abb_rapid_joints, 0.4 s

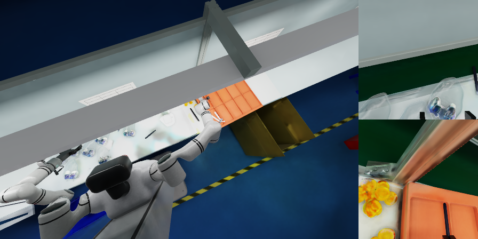R joints 15 59 -128 -57 -118 -33 173, 354 -666 84, 39 -43 -81, 8 -87 49, 5. L joints -13 -97 47 127 124 119 -176, 331 334 232, 56 -13 -82, -23 -97 -1, 64. Camera 49 -291 1020, 23 -10 -97, -39 -92 0
T_ROB_R: MoveAbsJ [15.4,58.7,-127.7,-57.2,-118.0,-33.3,173.0], vmax, fine, tool0;
T_ROB_R: g_MoveTo 4.9;
T_ROB_L: MoveAbsJ [-13.0,-96.7,47.2,127.4,123.8,118.6,-175.9], vmax, fine, tool0;
T_ROB_L: g_MoveTo 64.2;

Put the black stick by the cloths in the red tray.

T_ROB_R: MoveAbsJ [16.1,59.0,-127.8,-55.8,-116.6,-32.9,172.1], vmax, fine, tool0;
T_ROB_R: g_MoveTo 0.0;
